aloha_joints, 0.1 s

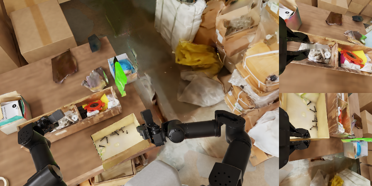R joints -62 -55 87 -121 -112 10 -61, 463 -123 906, 57 11 -81, 5 -99 -10, 4. L joints -86 17 9 16 -85 -12 -43, 696 317 913, 46 -20 -87, -88 -22 -41, 21. Camera 71 53 2140, 43 -19 -88, -41 -91 0
[-1.494, 0.291, 0.164, 0.272, -1.492, -0.216, -0.747, 0.22, -1.084, -0.953, 1.519, -2.113, -1.947, 0.170, -1.067, 0.05]

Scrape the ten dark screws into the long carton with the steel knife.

[-1.470, 0.288, 0.169, 0.242, -1.486, -0.217, -0.754, 0.00, -1.090, -0.942, 1.517, -2.092, -1.950, 0.177, -1.055, 0.00]
